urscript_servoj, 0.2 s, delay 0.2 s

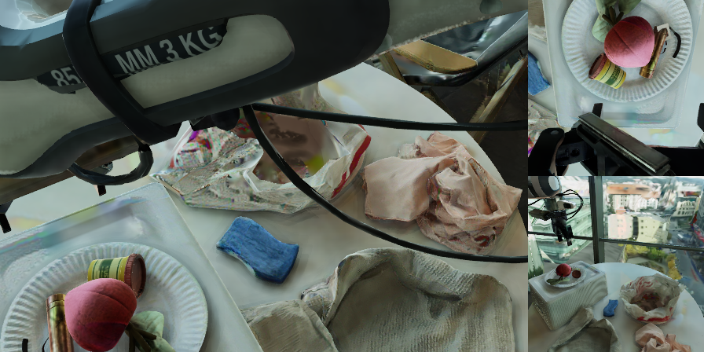R joints 41 35 -17 -84 7 121 38, 649 330 350, 8 0 -100, 25 97 2, 87. Camera 216 475 846, 48 -47 -74, -70 -72 0
servoj([0.7171, 0.6039, -0.2988, -1.4661, 0.1178, 2.1197, 0.6598])
rq_move(1)

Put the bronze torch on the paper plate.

halt
